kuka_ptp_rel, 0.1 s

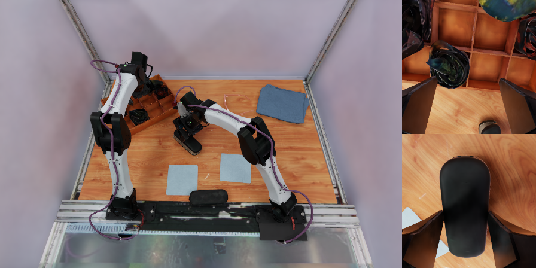R joints 44 131 109 -41 -16 5, 336 90 49, 11 50 -86, 70 -65 -30, 61. L joints -5 122 118 -62 -23 -40, 482 309 153, 40 36 -84, 65 -76 -1, 88. Camera -183 -6 952, 51 3 -86, 2 -100 -2

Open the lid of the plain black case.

R: GRIP(49.6)
